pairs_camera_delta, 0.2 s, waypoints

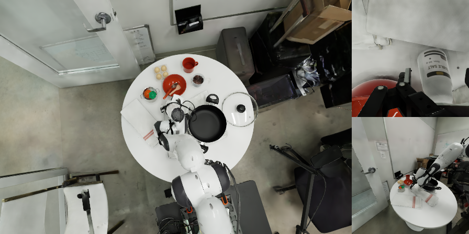R -45 -83 1278, -16 -20 97, -92 39 -7, 71. Camera 1287, -1 -17 -99

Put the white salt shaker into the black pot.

position x=-1 y=-5 z=+10 rotation rx=+0.2 ry=+0.3 rz=+0.2 grip=-1
